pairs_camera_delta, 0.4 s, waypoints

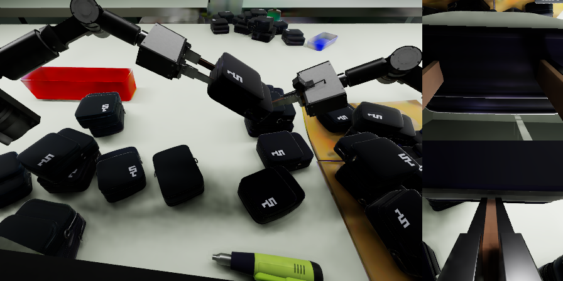R 176 -104 573, -86 25 44, 10 -77 63, 0. L -3 -171 511, 89 35 30, 5 -73 68, 61. Base. Head 6 47. Camera 612, 0 -68 -73

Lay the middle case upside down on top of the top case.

R: position x=-2 y=-1 z=-4 rotation rx=+0.1 ry=-0.3 rz=+0.1 | L: position x=+3 y=+1 z=+1 grip=-1 | base forward=+0 left=+0 turn_left=+0.7 | head pan=-0.2 tilt=-0.2
